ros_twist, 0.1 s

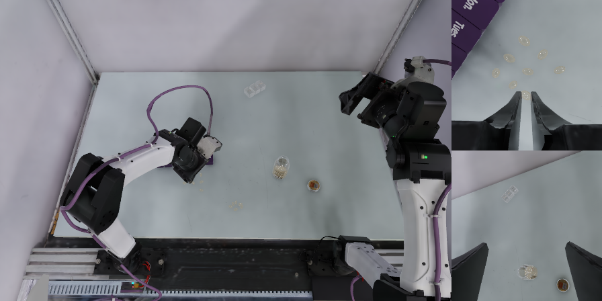R 303 -293 382, 95 5 -32, -8 -92 -37, 85. L 258 145 49, 19 -19 -96, -71 -70 0, 9. Camera -177 14 963, 51 2 -86, 1 -100 -1

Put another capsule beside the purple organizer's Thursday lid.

right_twist: {linear: {x: 0.000, y: 0.000, z: 0.000}, angular: {x: 0.00, y: 0.00, z: 0.00}}
right_gripper: {position: 0.085}
left_twist: {linear: {x: 0.072, y: 0.110, z: -0.032}, angular: {x: -0.01, y: -0.02, z: -0.21}}
left_gripper: {position: 0.000}
